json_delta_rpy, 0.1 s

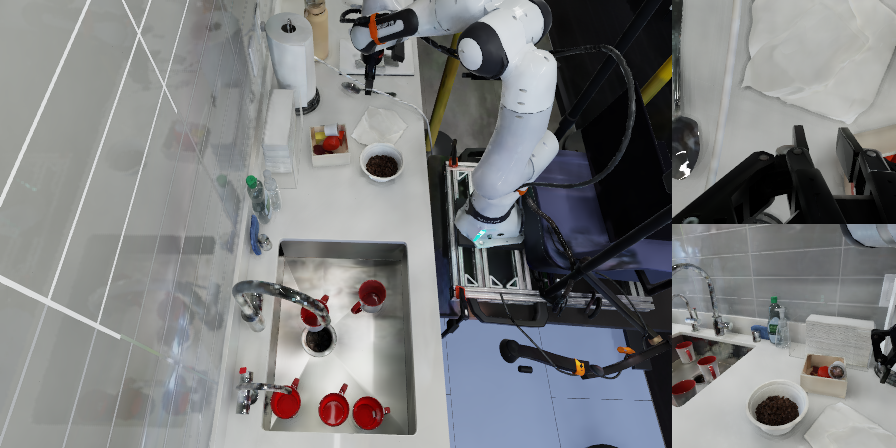R 377 -423 149, 0 15 -99, 2 99 15, 26. Camera 419 673 1262, 3 -45 -89, -100 -7 0

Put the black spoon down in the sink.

{"arm": {"position": {"x": -2.8, "y": -13.8, "z": -1.7}, "rotation": {"roll": 0.4, "pitch": 0.0, "yaw": -0.4}, "grip": 0.29}}
